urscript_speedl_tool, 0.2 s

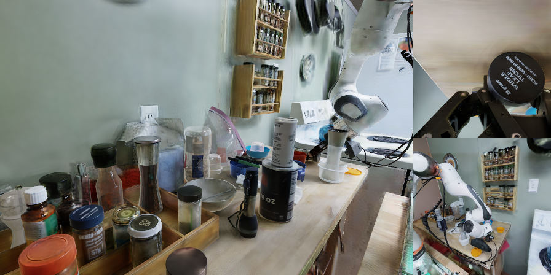R 477 292 959, -48 74 47, -70 0 -72, 45. Camera 313, 0 22 98, 100 -2 0

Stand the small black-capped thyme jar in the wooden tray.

speedl(in_tool([-0.002, 0.002, 0.002, 0.00, 0.02, -0.01]), a=5)
rq_move(185)
